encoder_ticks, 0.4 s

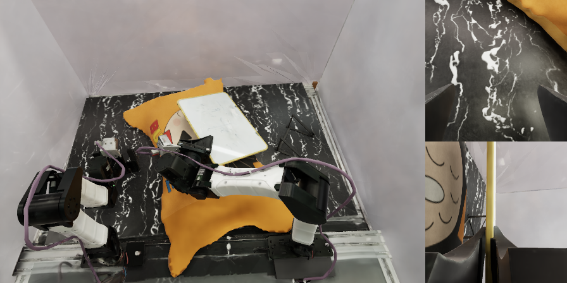R joints 69 100 69 -2 76 -43, 293 -21 237, 98 -17 -13, 8 -25 96, 6. L joints 5 91 13 60 6 -3, 352 312 51, 95 -3 -32, 0 -100 8, 89. Camera -166 -36 882, 57 0 -82, -4 -100 -3
2828,3191,2830,2022,2915,1558,6,2100,3087,2194,2726,2113,2017,89

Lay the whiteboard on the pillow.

2913,3276,2824,2173,2942,1442,0,2100,3087,2194,2726,2113,2017,89
